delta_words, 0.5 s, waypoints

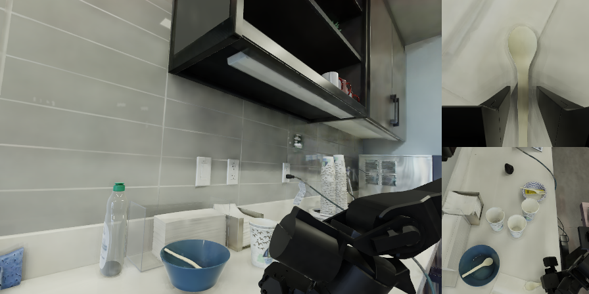R 102 275 313, -40 87 28, 57 0 82, 28. Camera 295, 0 -8 100, 100 -6 0

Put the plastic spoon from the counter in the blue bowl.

R left 1 down 2 tipaway 0 close 25
